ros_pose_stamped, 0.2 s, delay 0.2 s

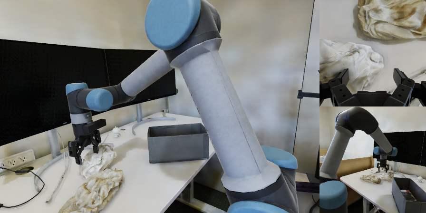R 629 66 89, -1 0 -100, -7 100 0, 80. Camera 54 494 441, 46 -86 -23, -89 -46 -5
pose: {position: {x: 0.6293, y: 0.0656, z: 0.0889}, orientation: {x: 0.034, y: -0.999, z: -0.002, w: 0.007}}
gripper: {position: 0.0802}

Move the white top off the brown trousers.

pose: {position: {x: 0.6323, y: 0.0642, z: 0.1073}, orientation: {x: 0.034, y: -0.999, z: 0.001, w: 0.000}}
gripper: {position: 0.0804}
